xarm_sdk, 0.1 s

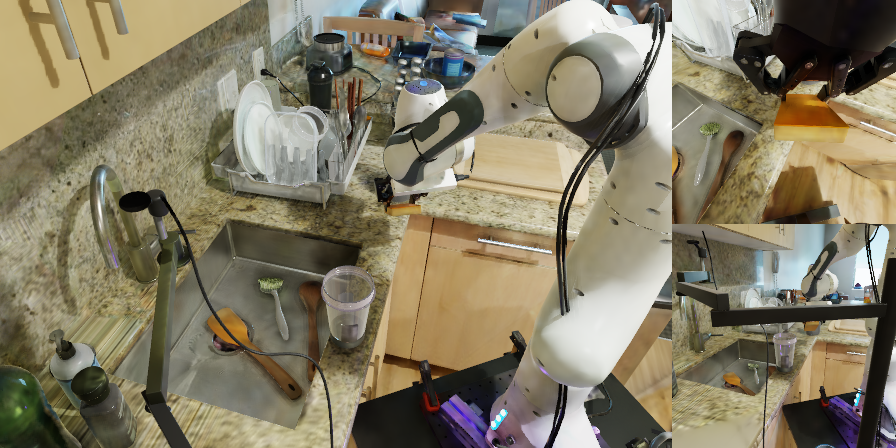R 517 41 268, 20 -4 -98, -15 -99 1, 56. Camera -304 493 961, 73 -26 -63, -33 -94 0
arm.set_servo_cartesian([517.1, 40.6, 268.4, 179.7, -11.9, -8.6])
arm.set_gripper_position(557)

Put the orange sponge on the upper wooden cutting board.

arm.set_servo_cartesian([518.3, -47.6, 278.5, 180.1, -11.9, -15.1])
arm.set_gripper_position(158)
